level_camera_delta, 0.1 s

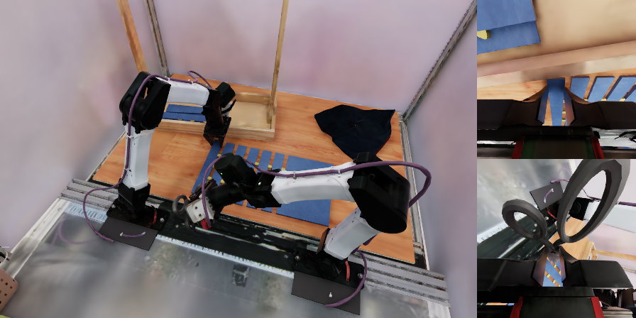R -128 681 407, -87 48 -4, -42 -71 57, 26. L -85 793 742, 9 97 22, 96 -3 -28, 35. Camera 810, 0 77 64, 100 0 0

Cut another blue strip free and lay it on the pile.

R499500513500499500474 L493487498506498483484
